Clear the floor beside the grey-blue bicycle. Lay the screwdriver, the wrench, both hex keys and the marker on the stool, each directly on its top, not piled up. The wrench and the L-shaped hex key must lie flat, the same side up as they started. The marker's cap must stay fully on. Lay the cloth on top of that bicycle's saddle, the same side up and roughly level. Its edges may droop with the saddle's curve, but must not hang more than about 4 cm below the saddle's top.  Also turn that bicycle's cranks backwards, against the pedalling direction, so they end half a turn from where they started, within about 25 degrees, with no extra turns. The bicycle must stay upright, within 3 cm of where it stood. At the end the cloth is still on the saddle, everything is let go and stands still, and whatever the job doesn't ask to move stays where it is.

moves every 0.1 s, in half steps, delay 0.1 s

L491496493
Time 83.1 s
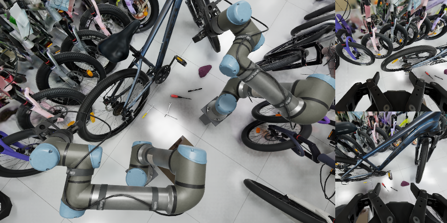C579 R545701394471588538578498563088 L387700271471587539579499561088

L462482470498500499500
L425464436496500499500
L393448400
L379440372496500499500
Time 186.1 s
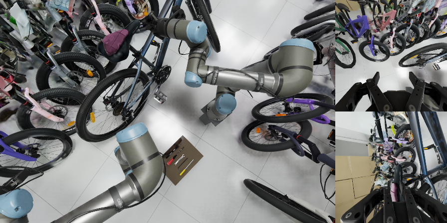C579 R481680396431550552540587470031 L352681222471588537579500562088

R530500504
hold
hold
hold
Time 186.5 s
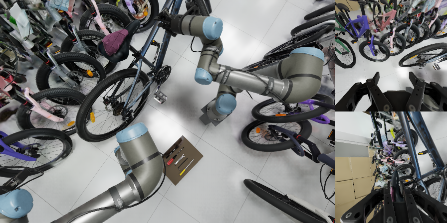C579 R491679397431550552540587470031 L352681222471588537579500562088

hold
hold
hold
hold
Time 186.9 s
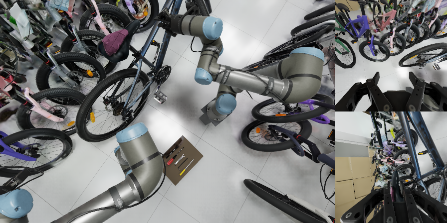C579 R490679397431550552540587470031 L352681222471588537579500562088

hold
hold
hold
hold
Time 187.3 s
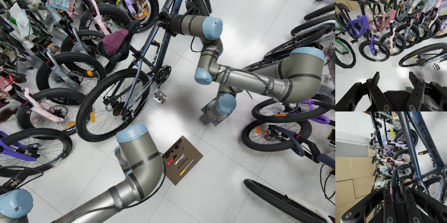C579 R490679397431550552540587470031 L352681222471588537579500562088

hold
hold
hold
hold
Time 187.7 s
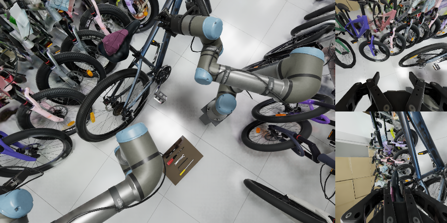C579 R490679397431550552540587470031 L352681222471588537579500562088

done
